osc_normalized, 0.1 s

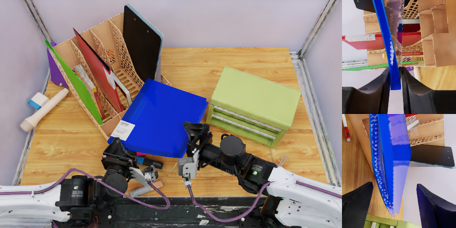R 209 -24 213, 48 85 -23, 41 2 91, 65. L 184 177 204, 95 -26 -20, -22 -5 -97, 15. Camera -167 7 972, 51 1 -86, 2 -100 -1

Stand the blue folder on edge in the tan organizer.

[0.000, -0.001, -0.004, 0.000, 0.000, 0.000, -0.45, 0.000, 0.000, 0.000, 0.000, 0.000, 0.000, 1.00]
